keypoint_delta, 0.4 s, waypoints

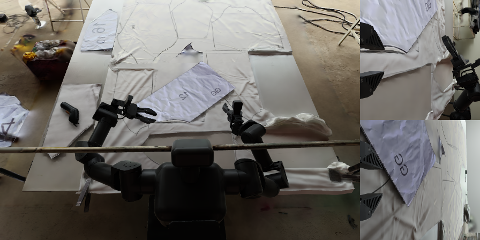R 319 1084 753, -2 47 88, 100 0 2, 43. L -166 1070 649, 90 44 -5, -5 0 -100, 39. Camera 1166, 0 86 51, 100 0 0

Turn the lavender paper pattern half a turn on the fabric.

done
